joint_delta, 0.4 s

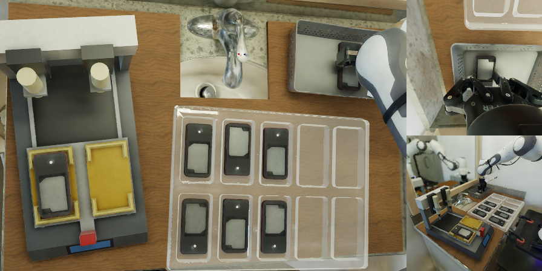R joints -36 60 19 -71 -21 128 -16, 689 -294 25, 0 0 -100, -1 100 0, 55. Camera 435 236 868, 8 -23 -97, 6 -97 23

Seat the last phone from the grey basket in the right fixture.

R490453513483511465495460
